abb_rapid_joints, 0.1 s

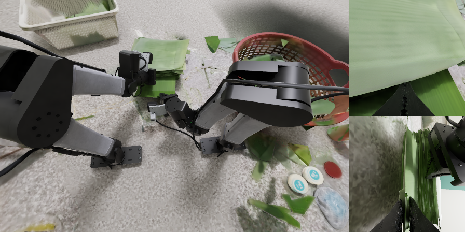R joints 62 97 14 59 34 -65, 246 22 74, 86 39 -33, 37 -3 93, 9. L joints -21 91 35 21 12 -10, 366 50 88, 66 -49 -57, -41 -87 26, 0. Camera -64 24 561, 38 -9 -92, -12 -99 5
T_ROB_R: MoveAbsJ [61.8,97.4,14.5,59.3,34.4,-64.9], vmax, fine, tool0;
T_ROB_R: g_MoveTo 8.9;
T_ROB_L: MoveAbsJ [-20.7,91.2,35.1,20.5,11.9,-9.8], vmax, fine, tool0;
T_ROB_L: g_MoveTo 0.0;

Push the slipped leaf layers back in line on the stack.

T_ROB_R: MoveAbsJ [62.1,97.8,14.7,59.3,34.4,-64.6], vmax, fine, tool0;
T_ROB_R: g_MoveTo 0.0;
T_ROB_L: MoveAbsJ [-20.6,93.3,31.3,26.2,15.8,-6.6], vmax, fine, tool0;
